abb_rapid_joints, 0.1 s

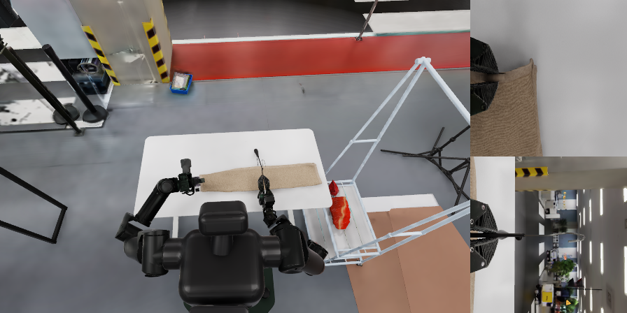R joints 0 -33 43 -80 -25 -36 -31, 490 -213 106, 100 6 0, 6 -100 0, 5. L joints -23 39 -28 -103 102 49 56, 482 155 86, 46 -21 -86, 2 -97 25, 9. Camera -141 -40 1411, 51 -1 -86, -2 -100 0
T_ROB_R: MoveAbsJ [-0.2,-33.1,43.2,-80.5,-25.0,-35.5,-30.6], vmax, fine, tool0;
T_ROB_R: g_MoveTo 5.5;
T_ROB_L: MoveAbsJ [-23.1,38.9,-28.4,-102.9,102.3,49.3,56.4], vmax, fine, tool0;
T_ROB_L: g_MoveTo 9.0;

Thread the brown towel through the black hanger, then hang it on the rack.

T_ROB_R: MoveAbsJ [-1.6,-29.4,43.1,-72.2,-22.9,-42.4,-28.9], vmax, fine, tool0;
T_ROB_R: g_MoveTo 0.0;
T_ROB_L: MoveAbsJ [-23.4,38.2,-29.3,-102.1,101.2,49.3,57.0], vmax, fine, tool0;
T_ROB_L: g_MoveTo 0.0;
